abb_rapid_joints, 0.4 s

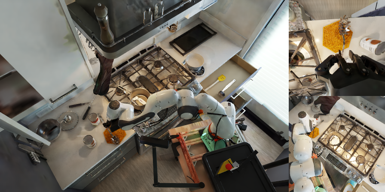R joints 62 48 14 -75 -10 135 56, 236 765 128, 0 22 -98, -33 92 21, 36. Camera -321 627 1531, 47 -11 -88, -24 -97 0
MoveAbsJ [61.5,48.0,14.4,-75.0,-9.9,135.1,56.1], vmax, fine, tool0;
g_MoveTo 35.6;

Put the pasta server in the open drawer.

MoveAbsJ [63.6,52.6,13.4,-68.2,-10.8,132.1,56.8], vmax, fine, tool0;
g_MoveTo 34.8;
